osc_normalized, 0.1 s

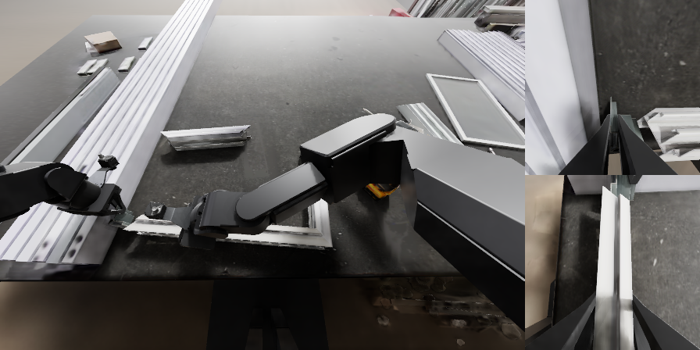R 310 197 59, 3 59 -80, 100 -7 -1, 37. L 360 401 52, -1 -5 -100, -7 -100 5, 9. Base. Camera 218 23 481, 50 0 -87, -1 -100 0

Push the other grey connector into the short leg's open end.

[0.000, 0.000, 0.000, 0.000, 0.000, 0.000, 0.43, 0.000, -0.011, -0.003, -0.012, 0.000, -0.019, 1.00, 0.000, 0.000, 0.000]
